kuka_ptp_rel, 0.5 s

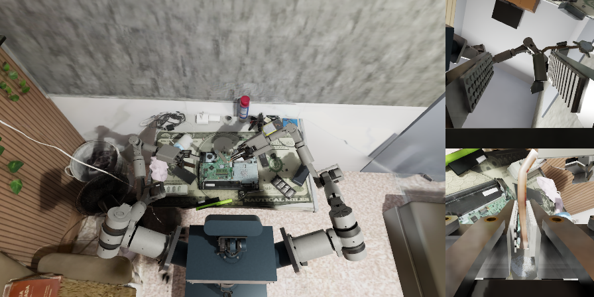R joints -48 80 83 -74 88 91 -117, 463 -28 191, -21 81 -55, 56 56 61, 8. L joints 36 98 -134 -56 -78 120 -126, 422 171 209, -31 -95 2, 88 -30 -38, 53. Camera -162 29 1341, 51 0 -86, 2 -100 1

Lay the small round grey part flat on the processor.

R: PTP_REL {A1 5.93, A2 9.87, A3 1.67, A4 8.25, A5 -21.09, A6 -0.40, A7 22.23}
R: GRIP(4.3)
L: GRIP(54.9)
